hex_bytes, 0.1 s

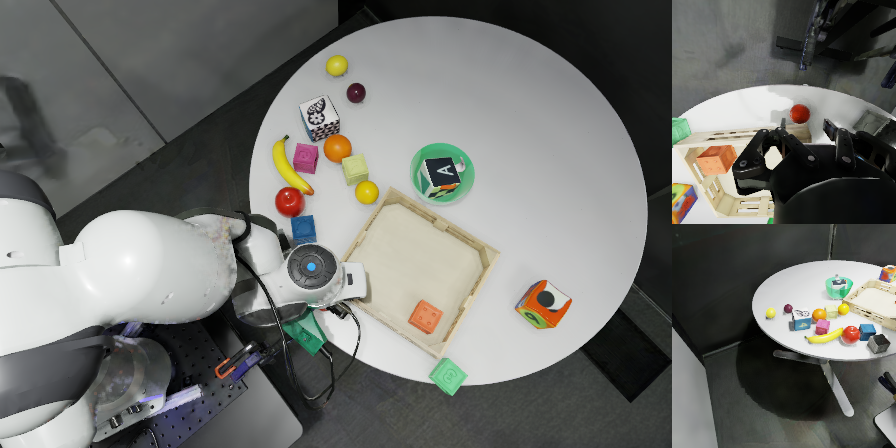R -39 993 139, 1 100 0, -76 0 65, 68. Camera 1063, -1 95 30, 100 1 0

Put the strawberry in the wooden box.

8018018728008008003DA
